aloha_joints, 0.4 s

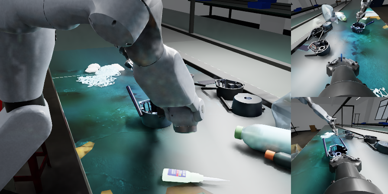R joints -150 -33 72 90 72 28 -34, 458 -118 62, 25 88 -40, 96 -27 1, 0. L joints 138 30 -63 -74 -66 -18 42, 524 302 42, 24 -65 -72, -96 -28 -7, 8. Camera 26 -1044 509, 33 87 -36, 94 -35 0
[2.406, 0.530, -1.107, -1.293, -1.147, -0.317, 0.741, 0.09, -2.622, -0.571, 1.257, 1.576, 1.253, 0.494, -0.589, 0.00]

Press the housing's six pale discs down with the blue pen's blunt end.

[2.489, 0.568, -1.117, -1.234, -1.230, -0.290, 0.745, 0.00, -2.627, -0.571, 1.248, 1.572, 1.248, 0.483, -0.585, 0.00]
